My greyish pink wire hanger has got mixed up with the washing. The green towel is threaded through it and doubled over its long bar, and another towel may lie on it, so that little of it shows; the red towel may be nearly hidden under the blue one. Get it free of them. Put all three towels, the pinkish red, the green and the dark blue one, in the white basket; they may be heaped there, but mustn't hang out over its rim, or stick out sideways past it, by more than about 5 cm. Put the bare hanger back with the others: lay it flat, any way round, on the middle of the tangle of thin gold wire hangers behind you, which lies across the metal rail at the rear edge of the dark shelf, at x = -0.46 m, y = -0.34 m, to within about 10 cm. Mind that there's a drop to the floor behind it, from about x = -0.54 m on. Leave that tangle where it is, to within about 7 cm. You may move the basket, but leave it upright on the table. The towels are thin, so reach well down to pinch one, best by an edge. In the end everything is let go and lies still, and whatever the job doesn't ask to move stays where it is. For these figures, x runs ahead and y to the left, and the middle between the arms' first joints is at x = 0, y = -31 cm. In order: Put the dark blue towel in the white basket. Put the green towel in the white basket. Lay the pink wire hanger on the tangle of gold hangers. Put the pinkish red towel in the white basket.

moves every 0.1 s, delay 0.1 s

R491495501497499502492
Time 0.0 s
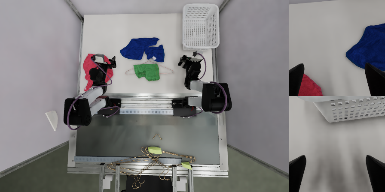C585 R578697341511528595599509486085 L431679339515507599599502484085

R482490502494498505492
R458479505486496511474
R436466512481494517480
R422472510474494519481
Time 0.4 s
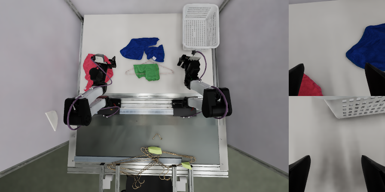C585 R571694342506534594599513489065 L431679339515507599599502484085

R422491501467496518494
R421515492459499515495
R419526490456501512500
R418523491457503509500
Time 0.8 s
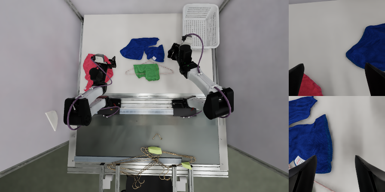C585 R543684348488555583596529494052 L431679339515507599599502484085

R420517492461504507500
R421513492462506504500
R420513491463507502500
R425516489465507499500
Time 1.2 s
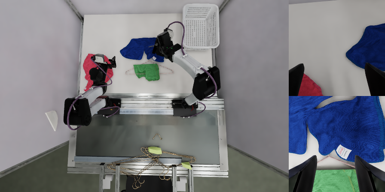C585 R515688351483579559593532484052 L431679339515507599599502484085

R434520485467506497500
R452527481472506495500
R463531481476505494500
R481530480482504494500
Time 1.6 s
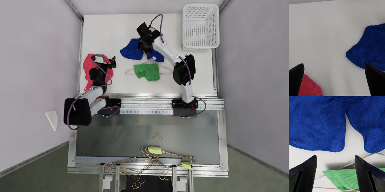C585 R491694353484591538592527473052 L431679339515507599599502484085

R490524483488503496500
R499512485492502497500
R500502490496501499500
R499500492497501499500
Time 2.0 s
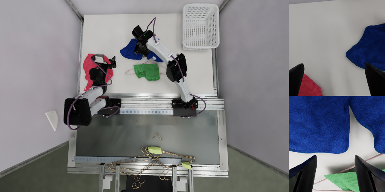C585 R488701350489595529593521468052 L431679339515507599599502484085

R499500493
R499500493
R499500493
R499499494
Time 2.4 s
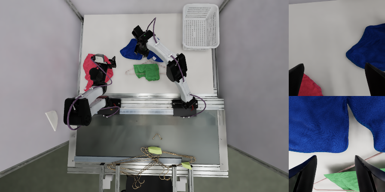C585 R488701350489595528592520467052 L431679339515507599599502484085

R498499496
R498499498
hold
hold
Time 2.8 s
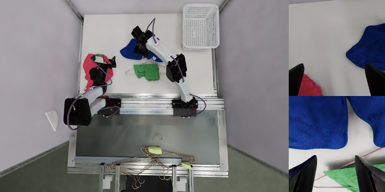C585 R487701348490596526592519467052 L431679339515507599599502484085

hold
hold
hold
hold
hold
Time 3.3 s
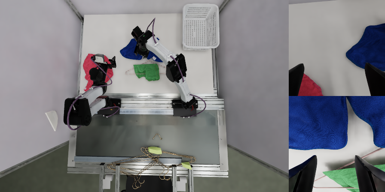C585 R487701348490596526592519467052 L431679339515507599599502484085

hold
R500502502
R500505503
R500508504
R500510504
R500509505
R500509504
R501511503
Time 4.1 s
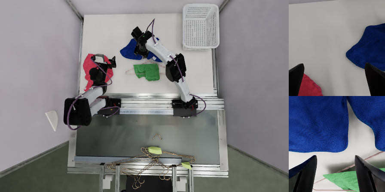C585 R487703349490596526592519467052 L431679339515507599599502484085

R502512502
R503515501
R504517500
R503516500
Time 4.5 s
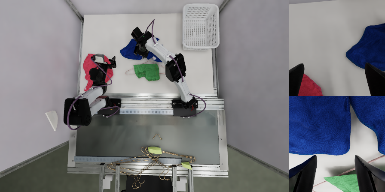C585 R486704349489596527592520467052 L431679339515507599599502484085

R503517500
R503517500
R504517499
R504517499
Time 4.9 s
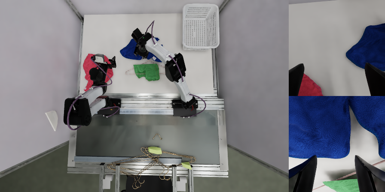C585 R486706350489596527592520467052 L431679339515507599599502484085

R504517499
R504516500
R504517500
R504518500
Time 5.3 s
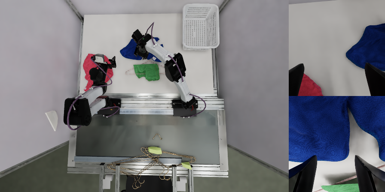C585 R486709349489596527592520467052 L431679339515507599599502484085

R504519500
R505521499
R505523499
R500500500500500500500
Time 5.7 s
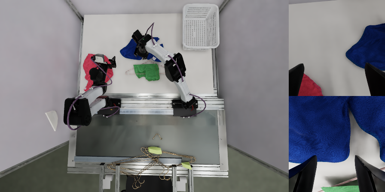C585 R486709349488596527592521467052 L431679339515507599599502484085

R500500500
hold
hold
R501505500500500499460
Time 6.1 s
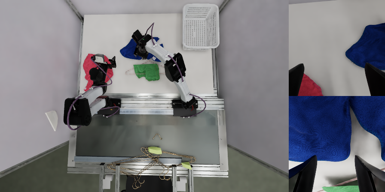C585 R486709349487595527592522467052 L431679339515507599599502484085

R502508500500500499460
R501511500500500499460
R501511500500500500485
R501511500500500500493
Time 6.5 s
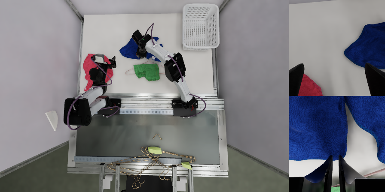C585 R486710349487595527592521467003 L431679339515507599599502484085

R502511500
R503511499
R503511499
R503510498
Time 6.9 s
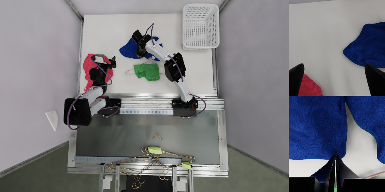C585 R485710350486595528592523468000 L431679339515507599599502484085

R504509498
R504509498
R504509498
R504508497
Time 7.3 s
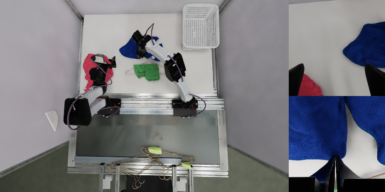C585 R485710350486595528592523468000 L431679339515507599599502484085

R504508497
R504502497 L498502502496499500500
R503497497499499498500 L496504505493498500500
R501488497501491497514 L492505508486497500500
R498480497503484495511 L489501512483495500500
R495477497506470493540 L486499509478494500500
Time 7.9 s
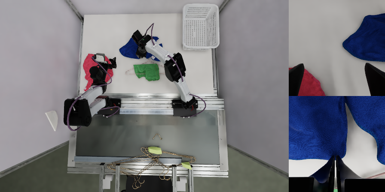C585 R485709350486595528593523470006 L430682339515516597599501484085

R492478497509459491532 L482504502473493500500
R491484495512447489532 L481509491469492500500
R491490494514440487512 L481510483468492500500
R490493494516435486507 L482507471467491500500
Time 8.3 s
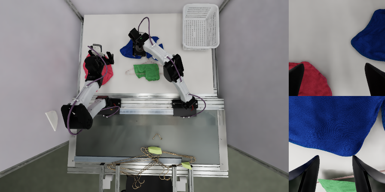C585 R482705350482594530598517505048 L427679342510536593599499489085

R488492497517433487500 L482503463466491500500
R485490501520432488500 L482496452466491500500
R483488504522432489500 L482491444466491500500
R483489505523433490500 L484489435466491501500
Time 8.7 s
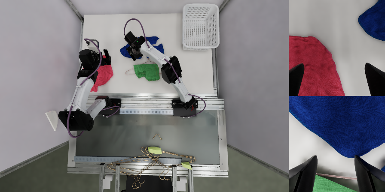C585 R479706347477593529578500562051 L422678335504561579600498496085

R484489503523435489500 L486487430466491501500
R486485504520447493500 L489490435470492501500
R485476507517458498500 L490492442475492501500
R486476508513473502500 L493497458482494501500
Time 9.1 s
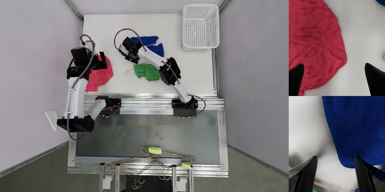C585 R477710346473592527532482593051 L419672320499580560600499502085

R489476507509484503500 L495498472489495500500
R491477505507491504500 L496496485495496500500
R493477504505494504500 L496494492498497500500
R493477503504496504500 L496492496500497500500
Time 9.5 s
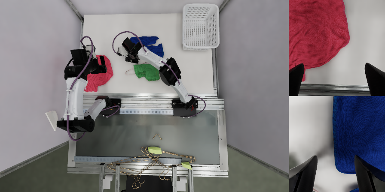C585 R476710347469591528517477596051 L419674312498587549600500504085

R494477502504497504500 L496491498501497500500
R494478502503497504500 L497492500502497500500
R494479501503498504500 L498495500
R495485501502499504500
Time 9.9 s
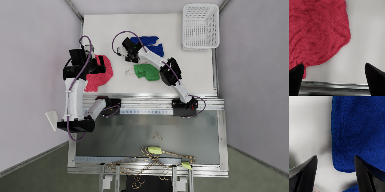C585 R475707347467590529515475596051 L418672311497587550600500506085

R497494500
hold
R502507499
R502507499
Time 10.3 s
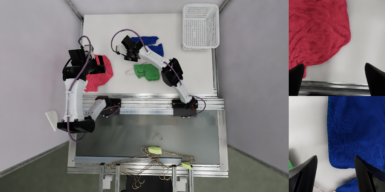C585 R474703348464588531515473595051 L418672311496587550600500507085

R502506499
R501505500
R501505500
R501504500
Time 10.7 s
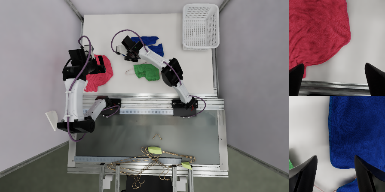C585 R474703347464588530515473595051 L418672311496587550600500507085

R501504500
R501503500
R501503500
R501503500
R501503500
R501503500
R501503500
R501503500
R500505502
R500508504
R500510506
R499511508
R498509510
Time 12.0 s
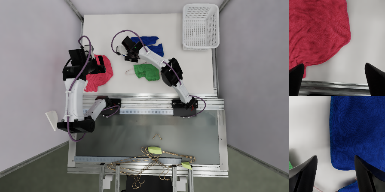C585 R474705347465589529514474596051 L418672311496587550600500507085

R497504510
R496501510502500503500
R496500509502500503500
R496500509502500503500
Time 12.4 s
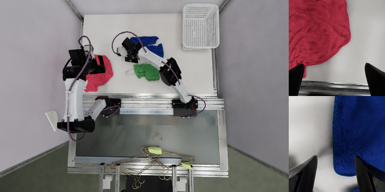C585 R474708347466590528514475596051 L418672311496587550600500507085

R499504507
R500508506
R501510505
R503513504
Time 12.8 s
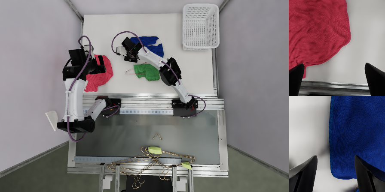C585 R473708348464588530515474595051 L418672311496587550600500507085

R503515503
R503514503
R503515503
R504518503
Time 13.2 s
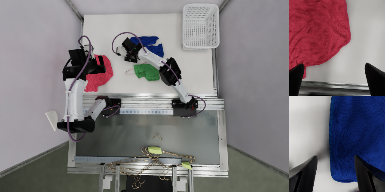C585 R472709349463588530515473595051 L418672311496586550600500507085

R505519502
R506522500
R507525499498500497500
R500500500500500500500
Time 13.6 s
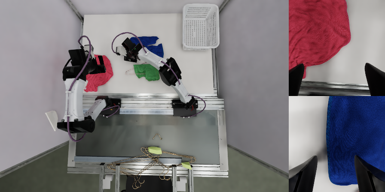C585 R471709350461586532515472595051 L418672311496586550600500507085

R500500500
hold
R503501501
R503504501500501499460
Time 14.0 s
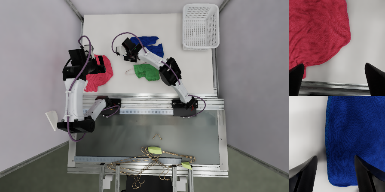C585 R471709350461586533516471595051 L418672311496586550600500507085

R503507501500501499460
R502510501500500500460
R503510501500501499486
R504512500499501499492
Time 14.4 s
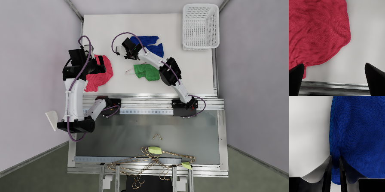C585 R471709350460586533516471594009 L418672311496586550600500507085

R503511499499500499492
R504512500499500499492
R504513499
R504513499
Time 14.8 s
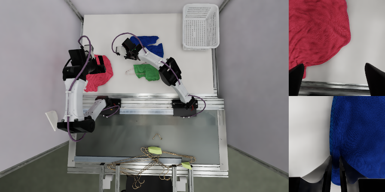C585 R470710350460585533516471594009 L418672311496586550600500507085

R504513499
R504512498
R504512498
R504512498
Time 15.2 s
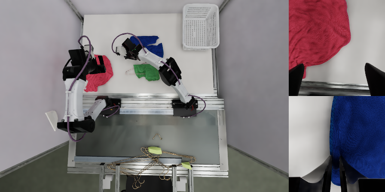C585 R470710351460585533516471594009 L418672311496586550600500507085

R504512498
R504511497
R504511497
R504503500
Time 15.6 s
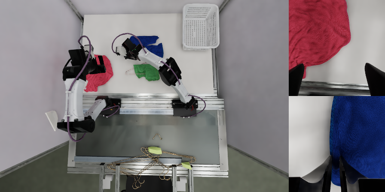C585 R470710351459585534516470594009 L418672311496586550600500507085

R505494503
R507472509500503500492
R510450515502507502492
R514427521506512506492
R517409524509517510492
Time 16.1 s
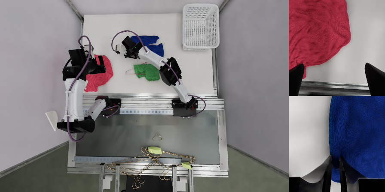C585 R471705352460585534518471594009 L418672311496586550600500507085

R524394524512521513492
R528378527516525516492
R536372531520527519492
R543376532521528519492
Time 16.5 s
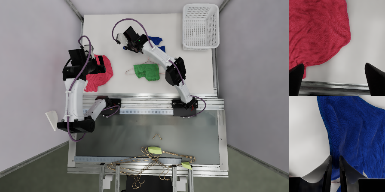C585 R477686358460579546536468588009 L418672311496586550600500507085

R554387534521528519492
R561397536521529518492
R566405537521528518492
R568408537521528518492
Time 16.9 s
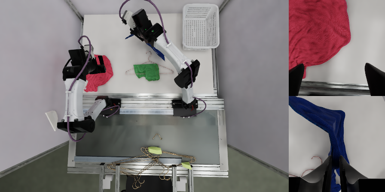C585 R491658368463564567561463570009 L418672311496586550600500507085

R568407535522527518492
R568405534524527518492
R569400533526527518492
R569393532528526518492
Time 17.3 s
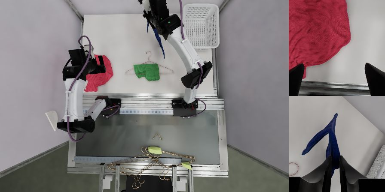C585 R511643379475552582580464547009 L418672311496586550600500507085

R574391530529526518492
R578396528529526517492
R585416526527526514492
R588434525524526512492
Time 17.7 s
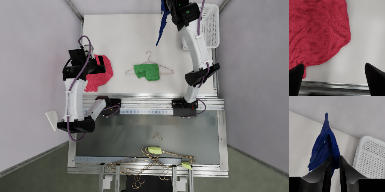C585 R532622391491533594593469520009 L418672311496586550600500507085

R592450524521525510492
R594456522521525509492
R595462522520524507492
R593469523520524506492
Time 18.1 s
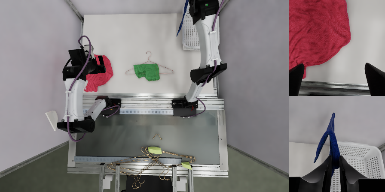C585 R560614399512520597596475493009 L418672311496586550600500507085

R575474521517520505492
R558478518515516504492
R532475510513510502492
R514468502513506502492
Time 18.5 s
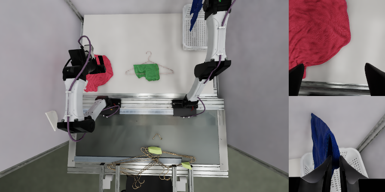C585 R584616407531514594594479473009 L418672311496586550600500507085

R505463497513503501492
R503462497513503501492
R503463497512503501492
R503464496512503501492
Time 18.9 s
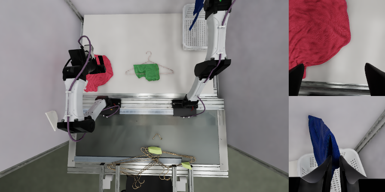C585 R586616407532513594593479471009 L418672311496586550600500507085

R502467497511502501492
R501479498508501501492
R500488498504500501492
R500492497
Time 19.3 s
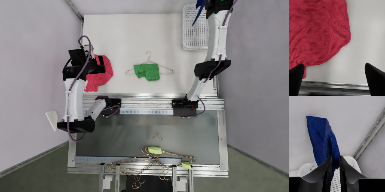C585 R587609407534505594593483467009 L418672311496586550600500507085

R499495497
R499497497
R500498497
R500498497
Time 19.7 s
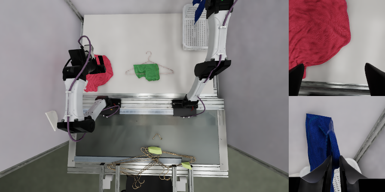C585 R587608407534504594593484467009 L418672311496586550600500507085

R500499497
R500499497
R499499497
R499499497
R500499497
R500499498
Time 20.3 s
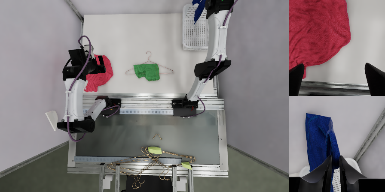C585 R587608407534504594593484467009 L418672311496586550600500507085

hold
hold
R500503501
R500502501
